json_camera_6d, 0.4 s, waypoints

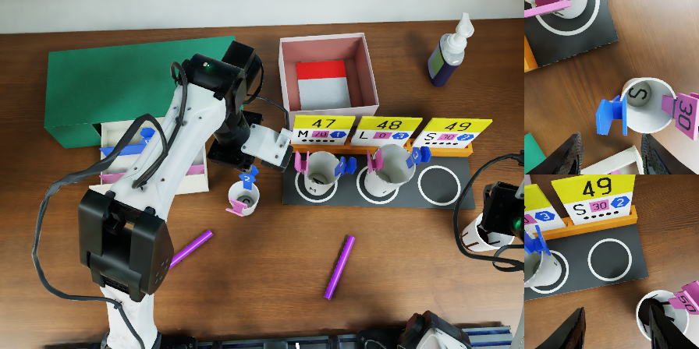R 381 33 696, 11 -30 95, 98 20 -6, 38. L -24 -24 802, 24 44 87, -33 88 -35, 36. Camera 897, 1 -36 -93
{"right": {"position": [0.381, 0.033, 0.696], "rotation": [0.170, -0.935, -0.313, 0.979, 0.196, -0.056], "gripper": 0.038}, "left": {"position": [-0.024, -0.024, 0.802], "rotation": [0.914, 0.197, -0.355, -0.326, 0.877, -0.353], "gripper": 0.036}}

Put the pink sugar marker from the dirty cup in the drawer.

{"right": {"position": [0.483, 0.080, 0.758], "rotation": [-0.237, -0.950, -0.203, 0.957, -0.265, 0.122], "gripper": 0.038}, "left": {"position": [-0.024, -0.023, 0.802], "rotation": [0.914, 0.195, -0.354, -0.326, 0.875, -0.358], "gripper": 0.037}}
